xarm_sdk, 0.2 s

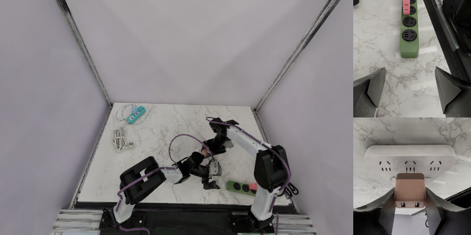R 326 -109 83, -7 16 -98, -93 -36 0, 42. L 184 -160 86, -18 -95 -25, -98 18 1, 77. Camera -41 72 876, 62 -1 -79, 2 -100 3
right.set_servo_cartesian([325.6, -109.3, 83.0, 179.7, 10.2, -68.9])
right.set_gripper_position(415)
left.set_servo_cartesian([183.5, -160.0, 85.8, 176.8, -75.4, -97.2])
left.set_gripper_position(768)

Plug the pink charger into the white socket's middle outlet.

right.set_servo_cartesian([325.5, -108.1, 76.1, 179.7, 10.1, -68.9])
right.set_gripper_position(0)
left.set_servo_cartesian([183.6, -160.0, 85.7, 176.7, -75.4, -97.2])
left.set_gripper_position(777)
